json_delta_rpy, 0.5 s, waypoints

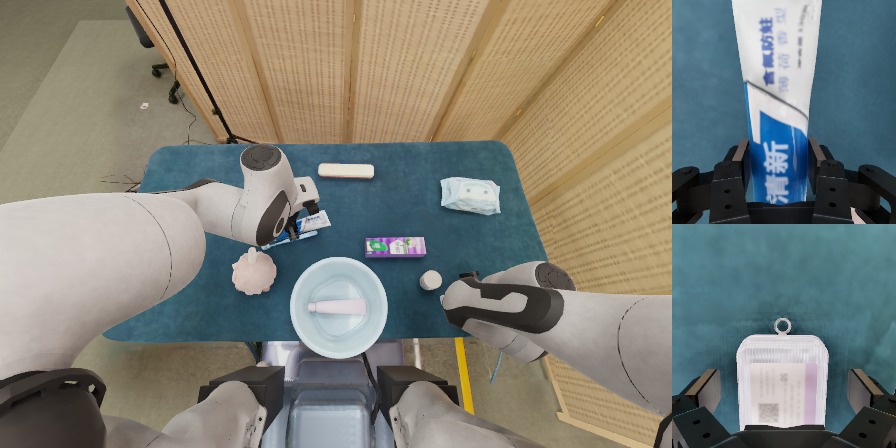R 271 -395 30, 0 0 -100, -98 -19 0, 85. L 469 107 108, -1 0 -100, -93 -36 1, 36. Camera 189 -21 803, 39 0 -92, 0 -100 0

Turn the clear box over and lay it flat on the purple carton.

{"right": {"position": {"x": 0.7, "y": 0.0, "z": -11.9}, "rotation": {"roll": 0.0, "pitch": 0.0, "yaw": -0.4}, "grip": 0.53}, "left": {"position": {"x": -119.6, "y": -68.0, "z": 45.7}, "rotation": {"roll": 0.1, "pitch": -0.3, "yaw": 10.3}, "grip": 0.01}}
